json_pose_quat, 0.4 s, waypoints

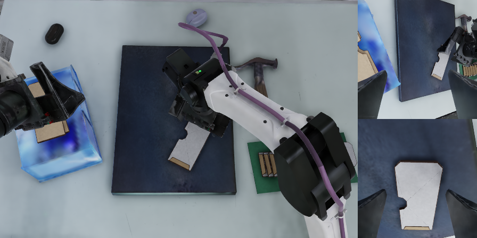R 338 -40 49, 24 -11 -96, -43 -90 0, 83. L 291 231 264, 77 -33 -54, -2 -87 50, 85. Camera -4 2 880, 39 1 -92, 2 -100 0
{"right": {"position": [0.338, -0.040, 0.049], "rotation": [0.028, 0.967, -0.217, 0.133], "gripper": 0.083}, "left": {"position": [0.291, 0.231, 0.264], "rotation": [0.239, 0.872, 0.100, 0.415], "gripper": 0.085}}

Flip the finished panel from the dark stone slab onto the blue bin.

{"right": {"position": [0.339, -0.037, 0.045], "rotation": [0.028, 0.964, -0.225, 0.139], "gripper": 0.084}, "left": {"position": [0.293, 0.232, 0.265], "rotation": [0.238, 0.872, 0.100, 0.416]}}
